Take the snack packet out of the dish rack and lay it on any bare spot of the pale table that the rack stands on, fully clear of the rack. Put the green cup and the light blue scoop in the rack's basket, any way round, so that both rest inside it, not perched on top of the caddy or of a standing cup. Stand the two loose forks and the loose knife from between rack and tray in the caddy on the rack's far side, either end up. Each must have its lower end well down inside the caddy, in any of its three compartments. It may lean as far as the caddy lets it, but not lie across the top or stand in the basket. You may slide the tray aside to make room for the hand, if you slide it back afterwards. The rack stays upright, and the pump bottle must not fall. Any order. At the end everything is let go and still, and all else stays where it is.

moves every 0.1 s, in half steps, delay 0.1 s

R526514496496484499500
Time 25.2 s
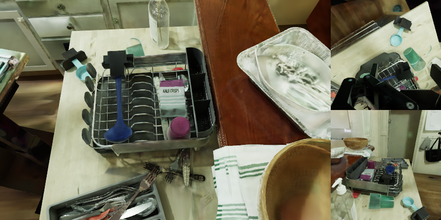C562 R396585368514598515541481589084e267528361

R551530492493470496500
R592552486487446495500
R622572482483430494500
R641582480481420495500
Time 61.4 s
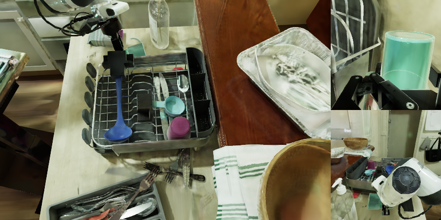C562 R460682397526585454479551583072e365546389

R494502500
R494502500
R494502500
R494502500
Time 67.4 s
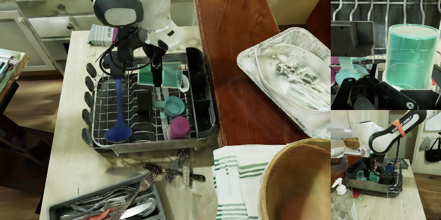C562 R491663366500600490491510599084e380551363

R499386504500496498500
R498348500500492498500
R500360459501468494489
R502390420500444492489
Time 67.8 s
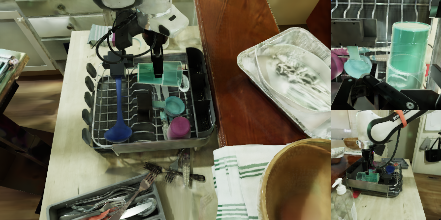C562 R492648367501600491489509599083e377547362

R505442384499428489481
R501482364499422487491
R505504365500418485482
R506508371500416484491
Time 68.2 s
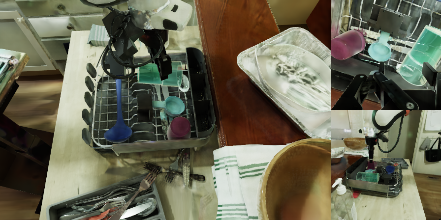C562 R494637353508599493461510592063e373541356

R508506378500414484482
R512502381502414482490
R518508372502416482487
R527516362502418482500
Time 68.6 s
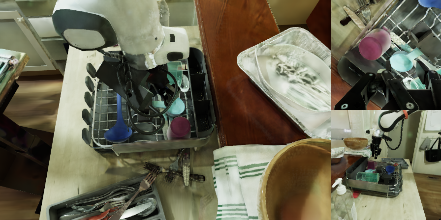C562 R496639328516599498424513563043e372540344

R539532355502426482500
R556546351504434483500
R570568369504444484500
R578586388503452486500
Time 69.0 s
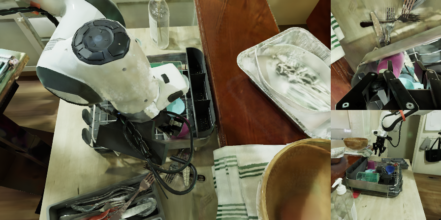C562 R498642305521598506407518531039e373544332

R576606435505468489500
R573616471504480491500
R566612498504490493500
R562602507504496493500
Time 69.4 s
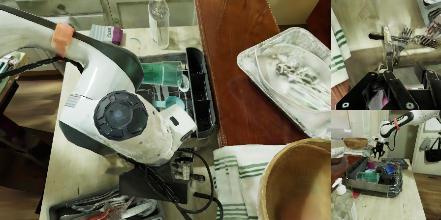C562 R504655294521597510403520517039e380558323

R551564503502498492500
R540532496500500492500
R534508490498500491500
R528494488498500491500
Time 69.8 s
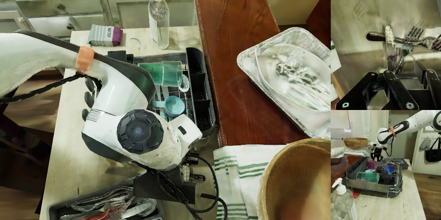C562 R508669296520597513403519515039e385569322

R521494491498500491500
R518498492498500493500
R514502493
R508504494
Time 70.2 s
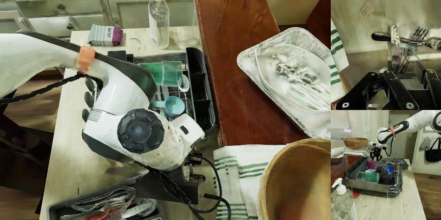C562 R510667296523597512403521515039e385570322

R504504493
R501502494
R499500496
hold
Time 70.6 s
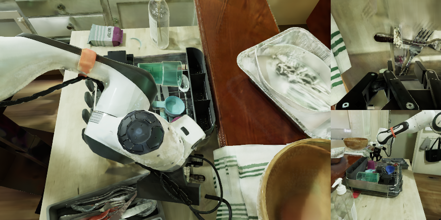C562 R511668295524596511404523515039e385572322

hold
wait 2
R503522505500496500500
R508546508500490500500
R514564512500488500500
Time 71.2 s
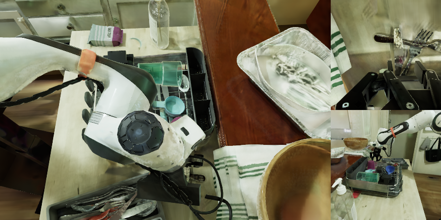C562 R511669295524596512404523514039e385573322

R518576511500490500500
R523576508
R525572506
R523548506
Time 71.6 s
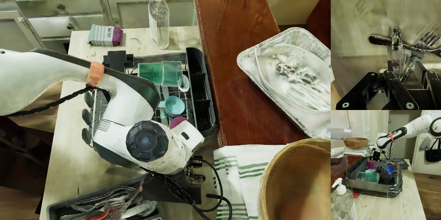C562 R512678297523596513403522510039e387579321

R519526507
R515510506
R511504505
R509506506
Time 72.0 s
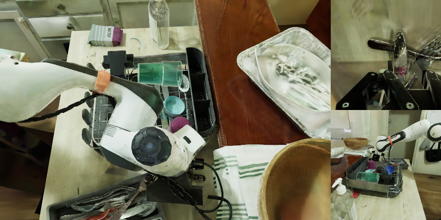C562 R514684297524596513403523510039e389587322

R506510508
R504514507
R504514509
R502512509
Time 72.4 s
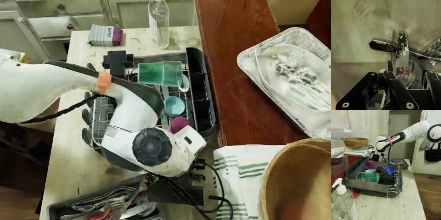C562 R515685297524596513403523510039e389588322

R502506509
R502504509
R500502508
R500502508
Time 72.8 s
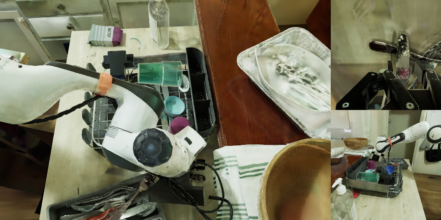C562 R515686297525596513403523510039e389590322

R500502506
R499502504
hold
R497502497
